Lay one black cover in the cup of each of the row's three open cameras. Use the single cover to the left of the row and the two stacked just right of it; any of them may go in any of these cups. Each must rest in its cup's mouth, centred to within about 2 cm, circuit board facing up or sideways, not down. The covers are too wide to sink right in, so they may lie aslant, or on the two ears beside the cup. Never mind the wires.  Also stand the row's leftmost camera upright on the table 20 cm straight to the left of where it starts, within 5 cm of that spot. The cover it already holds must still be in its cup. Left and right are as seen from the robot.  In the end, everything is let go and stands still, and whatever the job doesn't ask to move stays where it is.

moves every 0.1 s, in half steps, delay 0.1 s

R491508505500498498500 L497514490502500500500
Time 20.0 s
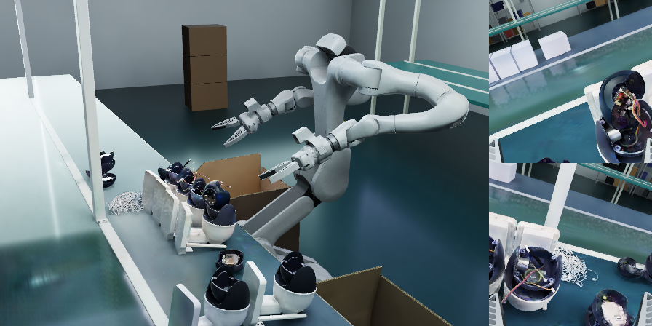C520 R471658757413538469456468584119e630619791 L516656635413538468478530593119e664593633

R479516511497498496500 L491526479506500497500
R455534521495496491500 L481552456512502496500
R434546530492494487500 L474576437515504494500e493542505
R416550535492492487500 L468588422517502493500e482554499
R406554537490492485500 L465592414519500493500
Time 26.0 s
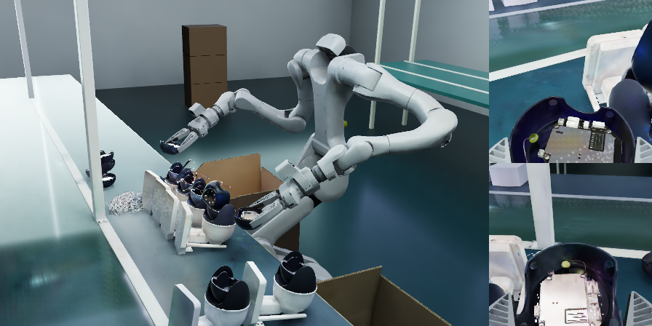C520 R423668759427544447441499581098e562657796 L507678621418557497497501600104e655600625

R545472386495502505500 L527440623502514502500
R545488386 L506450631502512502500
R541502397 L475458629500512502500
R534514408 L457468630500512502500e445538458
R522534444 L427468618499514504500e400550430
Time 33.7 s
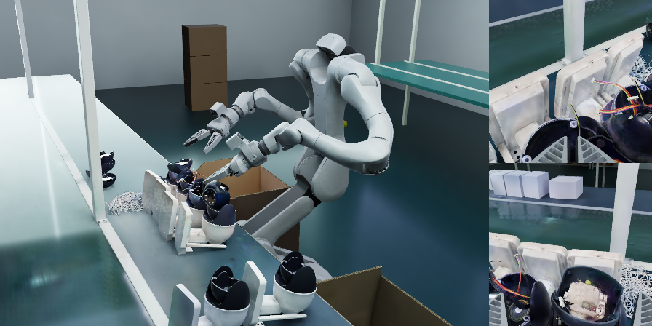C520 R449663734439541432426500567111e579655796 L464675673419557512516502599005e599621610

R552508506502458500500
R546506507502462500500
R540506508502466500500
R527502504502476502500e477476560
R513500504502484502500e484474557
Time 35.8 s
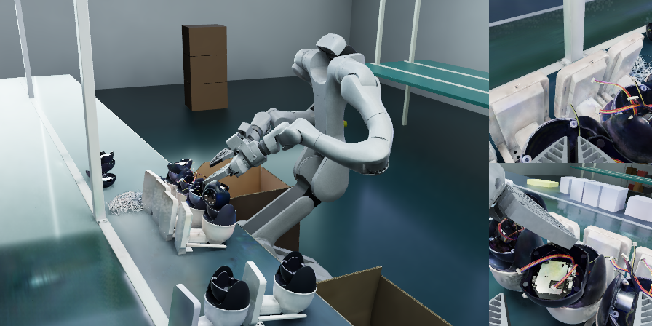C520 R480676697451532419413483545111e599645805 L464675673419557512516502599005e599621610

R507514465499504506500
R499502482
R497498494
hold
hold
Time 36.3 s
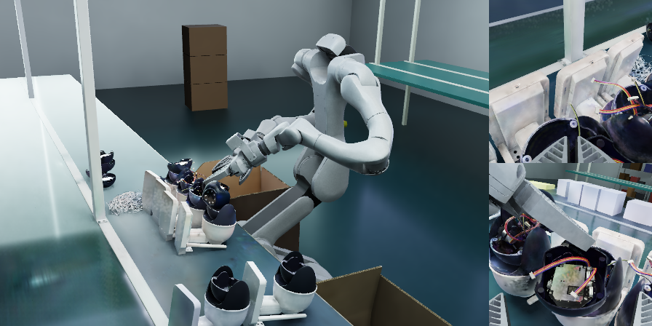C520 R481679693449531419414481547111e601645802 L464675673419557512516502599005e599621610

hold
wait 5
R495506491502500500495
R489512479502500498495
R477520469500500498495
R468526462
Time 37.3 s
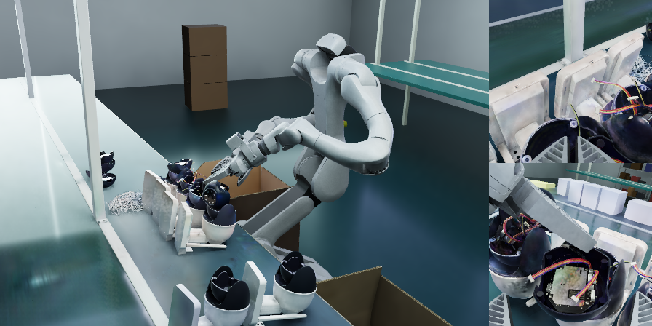C520 R479681689450531419414482547106e598647799 L464675673419557512516502599005e599621610

R468520462
R473512466
R478510473
R483510478
R490506489
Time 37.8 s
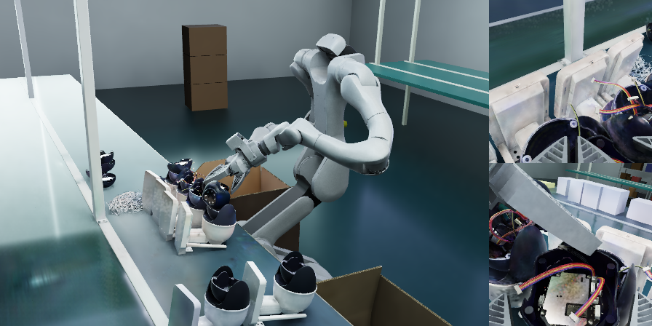C520 R474684681450531419414481547105e592652794 L464675673419557512516502599005e599621610

R496502499
R500502500502500498494
R500502500502500498494
R502500500500500498488
R500500500500500500488
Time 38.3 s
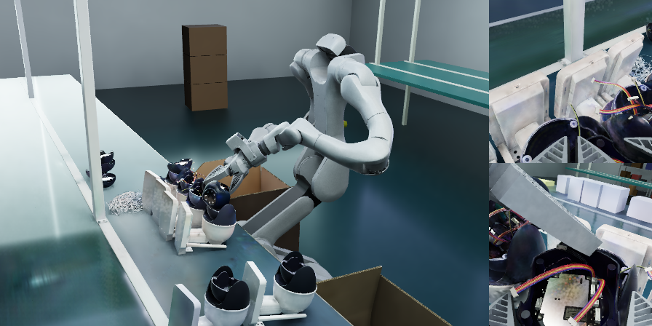C520 R473685680450531419413482547095e590652793 L464675673419557512516502599005e599621610

R500500500500500500488
R500500500500500500494
R500500500500500500494
R500500500500500500494
R500500500500500500504
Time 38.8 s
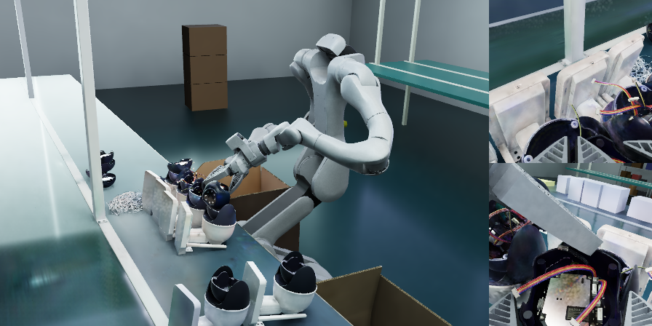C520 R473685680450531419413482547095e590652793 L464675673418557512516502599005e599621610

hold
hold
L500500500500500500517
L500500500500500500517
L500500500500500500511
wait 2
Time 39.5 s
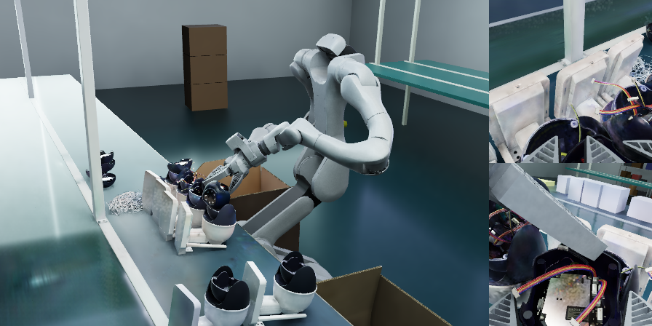C520 R473685680450531419413482547095e590652793 L464675673419557512516502599021e599621610

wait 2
L502484498
L501470496
L502440490
L504418489
R500492502500502498500 L499414480491508495500
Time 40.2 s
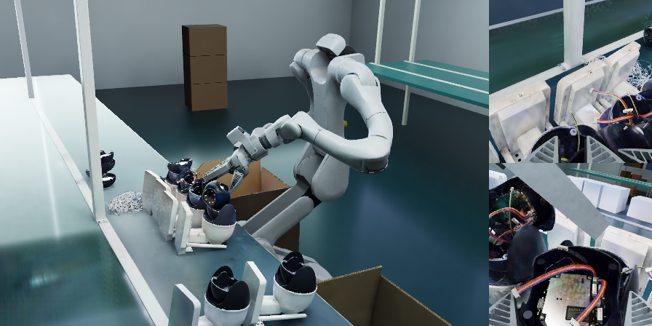C520 R473685680450531419413482547095e591652793 L466665672419557513516500599021e597616608

R503482504500504498500 L493420471486514490500
R507464505501508496500 L479440453478520489510
R509454505501512492500 L474464447476526486510
R489452492500518490500 L476480449475528480511
R470460476502522488500 L472480448475528480507e423416487
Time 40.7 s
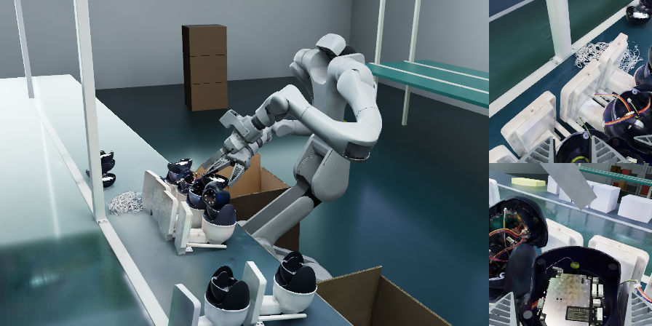C520 R473676680445535424417485554095e592652788 L465657665433572518537511592032e585601603

R452464465500522490500 L468476450475530482510e429396489
R443468460498522490500 L465466445475528484508
R455496468499516492500 L468464446476528486510
R466518479499508496500 L466462447476528486507
R482530489 L466468451475528484509e441382523
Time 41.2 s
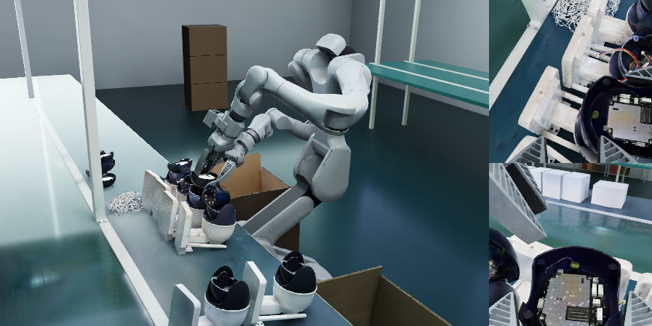C520 R463674673437540434425491566095e588653773 L462659654456588517563518575046e567578604

R489522494 L461468457477532483507e434380534
R495510497 L453462457478532487509
L454468463478532487506
L464496465477532483507
L466514465477532483505
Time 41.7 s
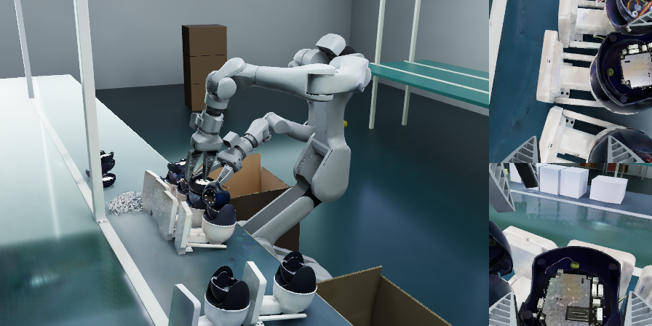C520 R462676672437540434425491566095e587653772 L457660642478597507584515552059e551559613

L473542466479532483500
L476566465479530483500
L484558476486522488500
L491542491493514491500e466502540
L495520497497508494500e480494525
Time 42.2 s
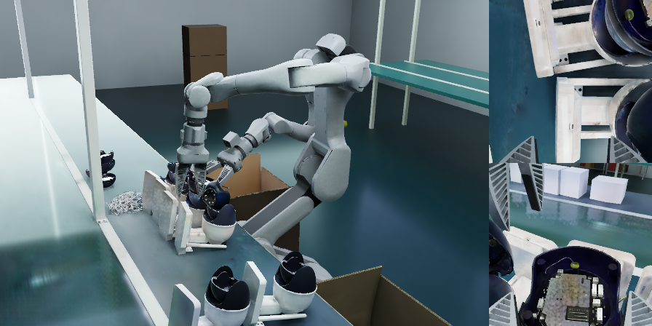C520 R462676672437540434425491566095e587653772 L454674633493600496594508532061e539558624

L486494502
L492494503
L496496503
L496496503
L496498503
hold
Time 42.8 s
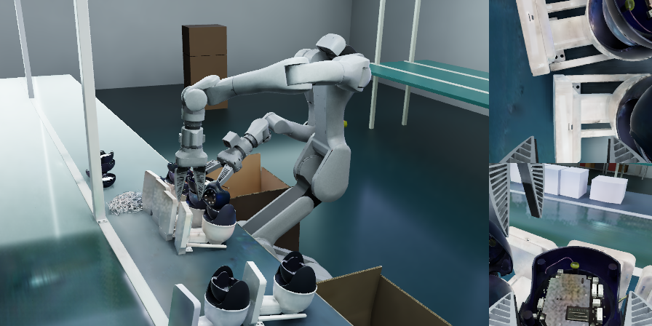C520 R462676672437540434425491566094e587653772 L453674633492600495595509530061e537557627

hold
hold
hold
R500500500500500500515
R500500500500500500515
R500500500500500500510
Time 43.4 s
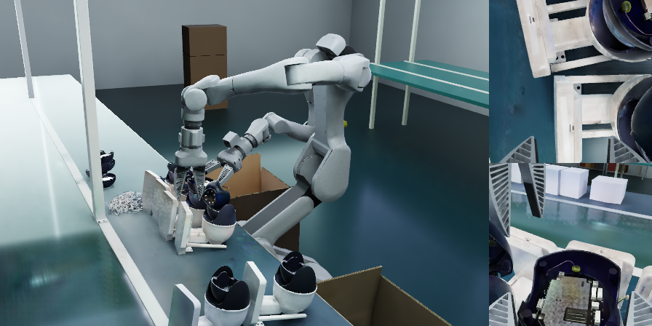C520 R461676672437540434425491566103e587653772 L452673633492600495595509530061e537557627

hold
hold
hold
R507488509
R517476516
R532460536
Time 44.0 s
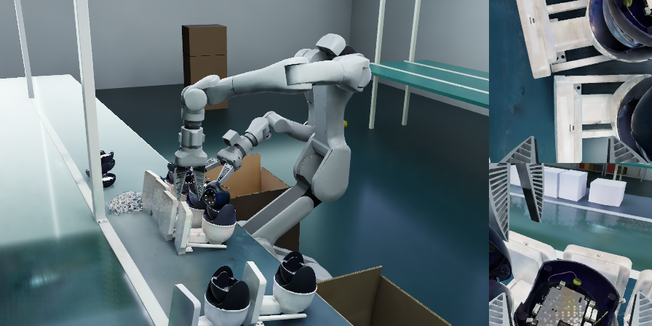C520 R462673673436539434426491566107e588653773 L452673633492600495595509530061e537557627

R544446550
R523462583499502496500
R499486611499502494500
R487504623499502494506
R482510622497502494506
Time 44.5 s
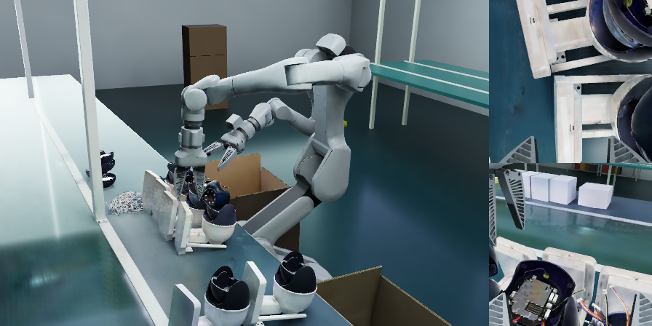C520 R462664697435539435427493568110e592652781 L452673633492600495595509530061e537557627

R480512620497502494506
R478512619497502494500
R473514617497502494505
R471522616499502494500
R467530612501500494500
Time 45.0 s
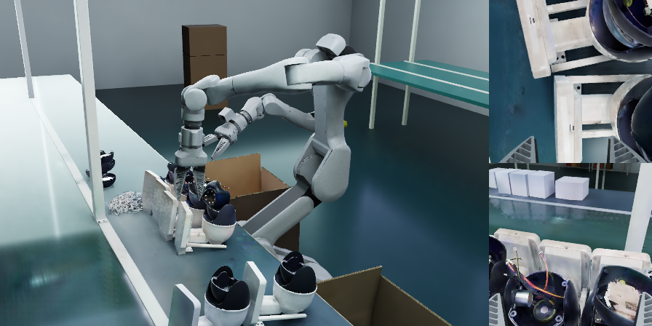C520 R454667730435541436429498571117e589653789 L452673633492600495595509530061e537557627

R460532611501498494500
R454536608501498494500
R450542607503498495500
R447548603505496495500
R445550602505496495500
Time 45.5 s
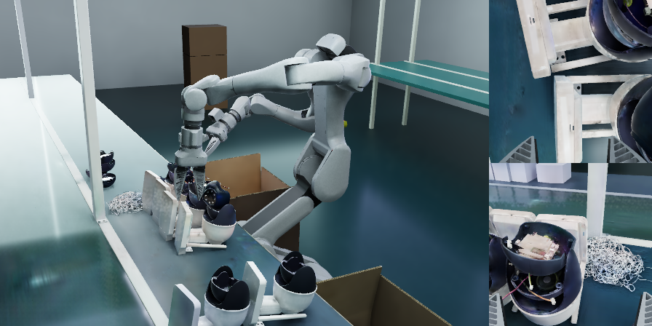C520 R442678759438545436428500570117e576655799 L452673633492600495595509530061e537557627

R440558596507496495500
R439566592509496493500
R442578570511498492500
R442588547511500490500e434486534
R459570522509498493500e453488525
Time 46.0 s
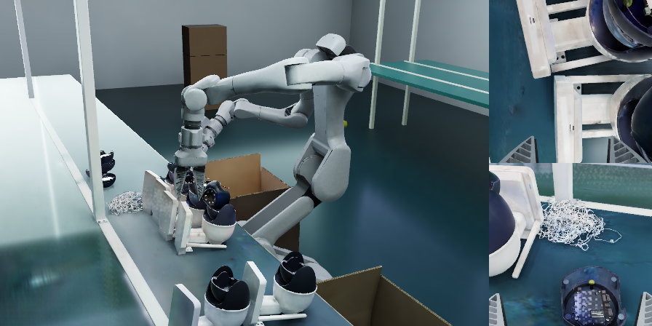C520 R428697778443554438427501569117e561653808 L452673633492600495595509530061e537557627

R471544521508500497500
R487520506
R496508501
hold
hold
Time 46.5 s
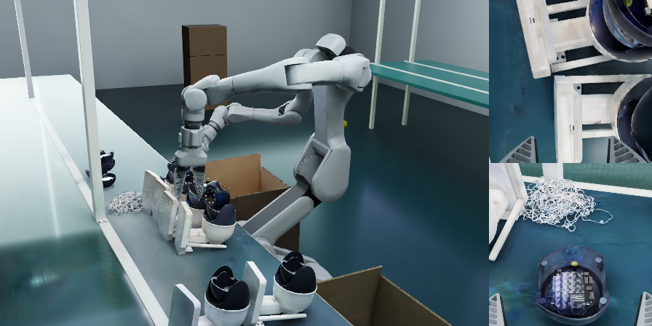C520 R425702781443556440428500569117e555652810 L452673633492600495595509530061e536558627

R502504500
R502504500
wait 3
R495510495 L498510500
R490518489500498500500 L496522501500498500500
R477528481 L494538501498498500493
R468536475500498500500 L496550501500498500493
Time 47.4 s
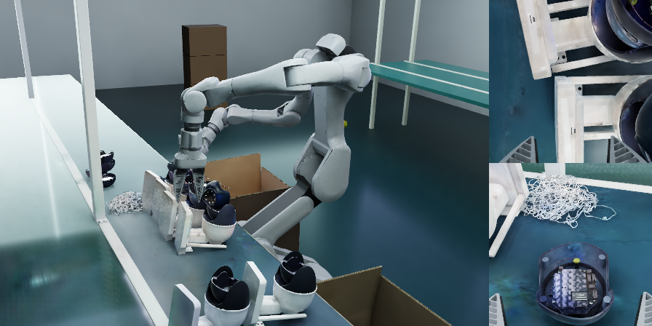C520 R423707778444557440427500568117e553653808 L451677633492600495595509530058e535560628

R467532473 L498552498500498500489
R468522475 L498548498500500500493e488518512
R472516478 L498540500500500500493e488512514
R479512481 L498530500
R488504490 L500516500
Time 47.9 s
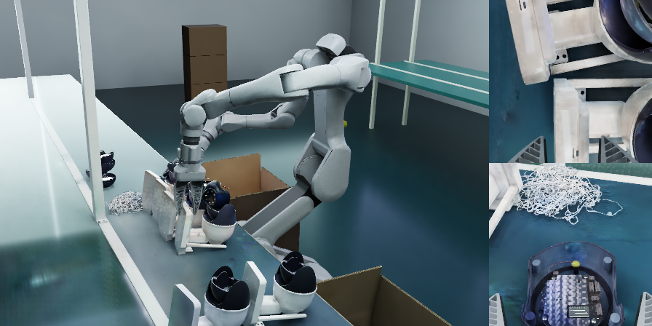C520 R417714773445557440426500567117e547653805 L450687633491599495595510531043e533564630

R495498495 L504510501
R498498498500500500460 L502504500500500500460
R500500498500500500460 L502504500500500500460
R500500498500500500460 L502502500500500500470
R500500498500500500460 L502502500500500500470
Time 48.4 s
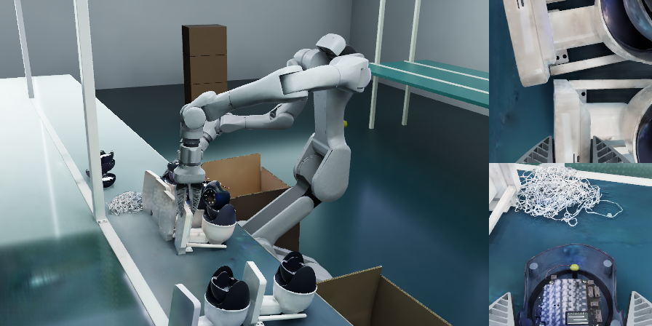C520 R416713772444557440426499567099e546653804 L450688633491599495595510531031e532565630

R500500498500500500460 L502502500500500500470
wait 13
R500482500 L502498500
R500464500 L502494500
R504426501 L505488491
R508398501498500500490 L507482483
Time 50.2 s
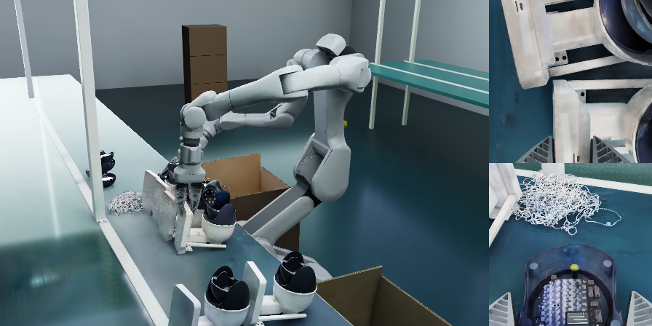C520 R415706772444557440426499568099e547653805 L450687633491599495595510530030e533564629

R519382491493502505490 L513486468
R532378483491506507490 L517492455
R544380471489508510490 L523496440
R545380467487508510490 L524496434
R552396445487508510490 L526496431e523490476
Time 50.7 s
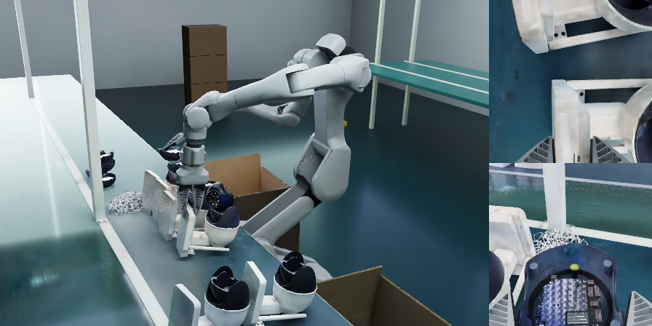C520 R420676768437549439430499571099e554654806 L454686623491599495595510531030e537563625

R553406425489508510490 L526496429e523490478
R558440400491504505490e547512461 L518490431
R557468382e544510457 L519492428
R556488376 L525496427
R550496379 L528496429
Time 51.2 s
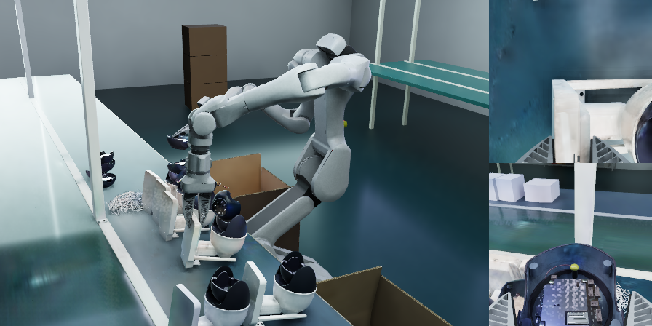C520 R434658740432541439433499574099e566657795 L461686605491599495595510530030e543562619

R548500379500502498490 L526498429
R549500381 L526498431
R545498384 L523498440
R541500384 L522500448
R528526417 L516508461
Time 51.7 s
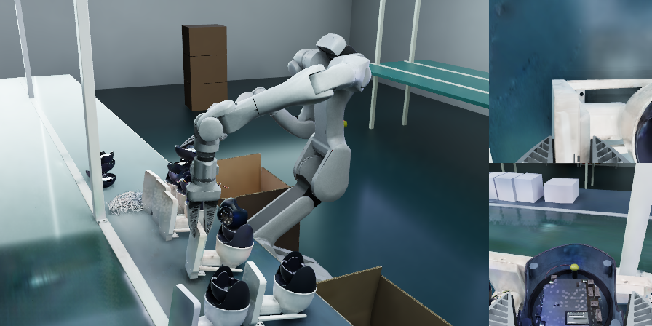C520 R447660708432542439433500574098e574657784 L466685589491599495595510531030e547563615

R516552449 L514516474
R509570478 L510518486
R507572495 L505514493
R504562501 L503508495
R504552501 L504506497e491496507
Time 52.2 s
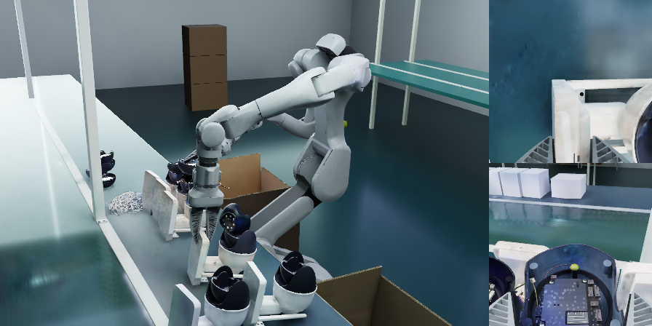C520 R449673701432541440433499575098e582656781 L467688586491599495595510531030e547564614

R504528501 L504506497e491496507
R503512504
R500504502 L504504499
L504504499
L506504499
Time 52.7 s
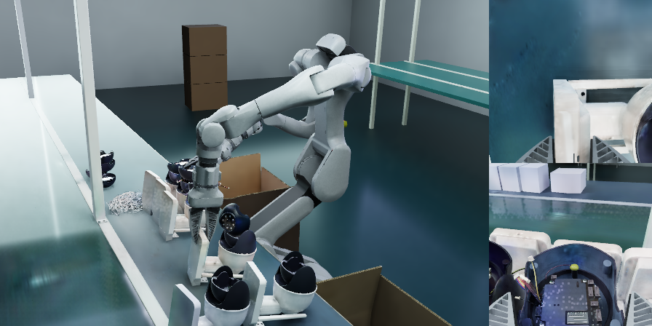C520 R449676701432542440433500575098e584655782 L467688586491599495595510531030e547564615

L506504499
L506504497
L506504497
L506504499
L506504499
L506504497
L506504497
L506504497
R500500500500502500515 L506504499500500498532
R500500500500502500515 L504504499500500498532
R502500500502500500514 L504502499500500498528
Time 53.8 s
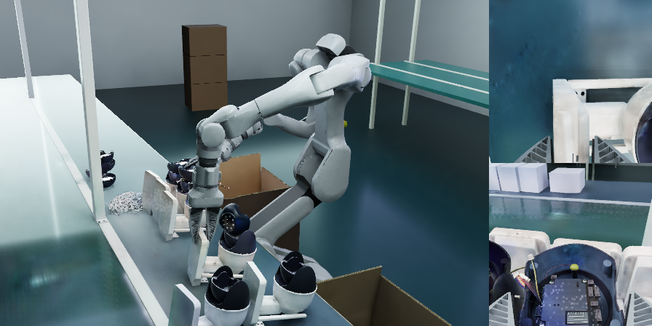C520 R449677702432542440434500575109e584655782 L468688586491599494595510531055e546564615

L500500502502500500506
hold
hold
hold
R507492505 L500490502
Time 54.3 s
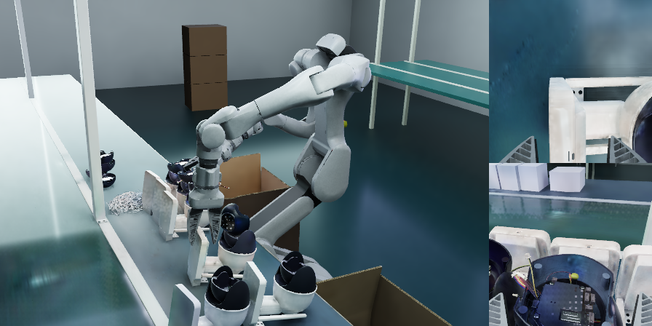C520 R449677702432542440434500575111e585655782 L468689586492600495595509531061e547563615

R514484512 L500480502
R531474528 L502456500
R545468540 L504438497
R551464543 L503430495
R553464542 L503430493
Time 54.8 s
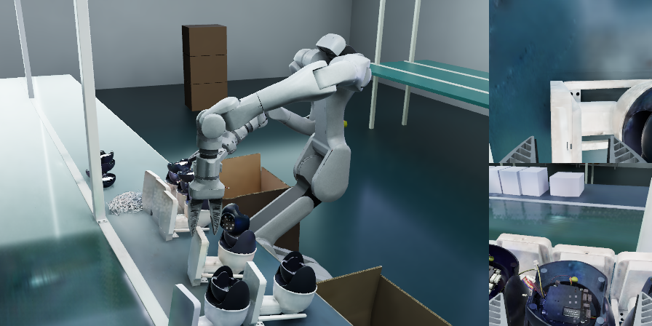C520 R456668708431541440434499575111e589653785 L469678588492600496595509530061e549559614

R541476532 L503448493
R530486522 L503464491
R516496510 L503484491e501482506
R509502503 L503494491e497488507
R506506499 L491490497
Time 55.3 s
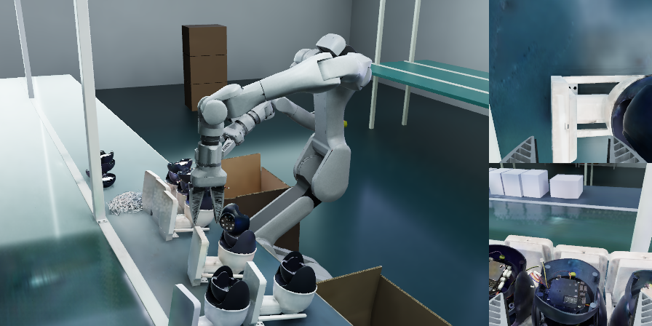C520 R462664713431542441434499575111e595651789 L470671587492600496595509531061e552553614

R504504499 L494494499
R504502499
R504502499
R502504500
R502502500
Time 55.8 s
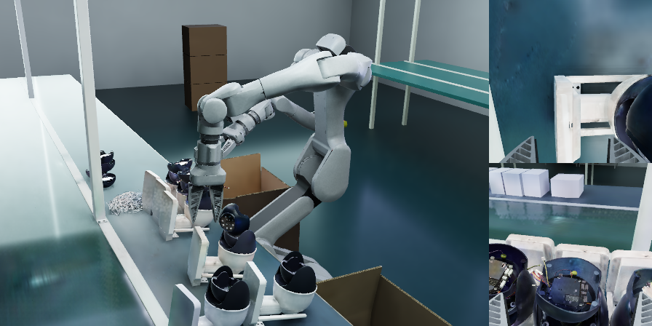C520 R462664713432542440434499575111e595651789 L469671587492600495595509531061e551553615

hold
hold
hold
hold
hold
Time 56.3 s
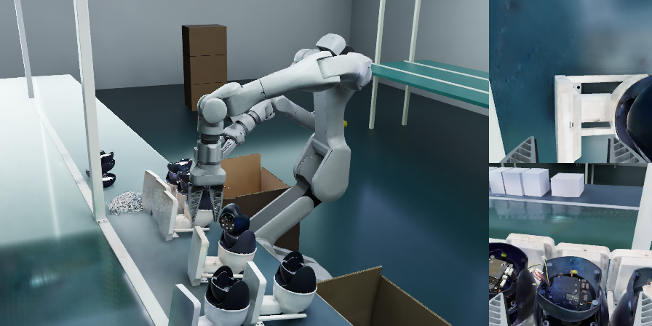C520 R462664713432542440434499575111e595651789 L469670587492600495595509531061e551553615

hold
hold
hold
hold
hold
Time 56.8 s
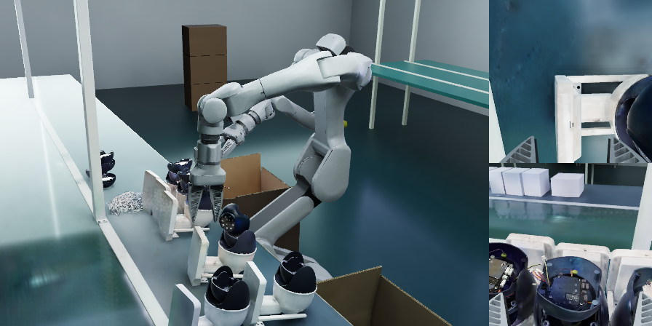C520 R462664713432542440434499575111e595651789 L469670587492600495595509531061e551553615

done
